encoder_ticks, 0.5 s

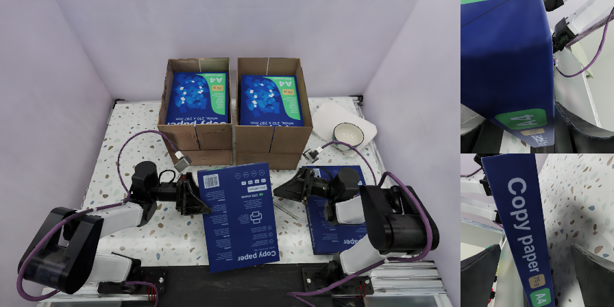R joints -1 95 17 77 -76 59, 239 -133 136, 25 97 -1, 47 -13 -87, 86. L joints -15 82 21 44 75 -31, 190 76 139, -1 -100 -8, -66 -5 75, 52. Camera -80 -1 851, 54 1 -84, 0 -100 -2
2032,3128,2237,2928,1180,2725,86,1879,2983,2290,2543,2901,1692,52

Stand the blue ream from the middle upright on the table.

2130,3173,2279,2965,1183,2718,87,1879,2986,2290,2550,2908,1698,17
